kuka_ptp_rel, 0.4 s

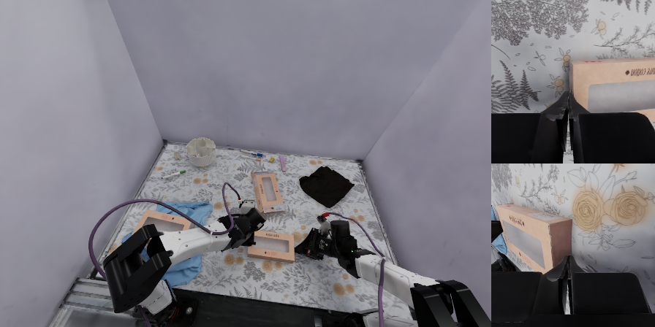R joints 14 81 23 6 -31 37, 234 -134 23, 39 63 -67, -3 -72 -69, 0. L joints -48 92 52 -22 -14 -44, 247 61 36, 49 -16 -86, -4 -99 16, 0. Camera -42 64 805, 66 4 -75, 10 -99 3

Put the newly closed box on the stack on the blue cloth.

R: PTP_REL {A1 2.02, A2 -5.98, A3 4.92, A4 -10.14, A5 1.62, A6 2.30}
L: PTP_REL {A1 1.77, A2 -4.80, A3 3.33, A4 -7.51, A5 2.94, A6 2.16}
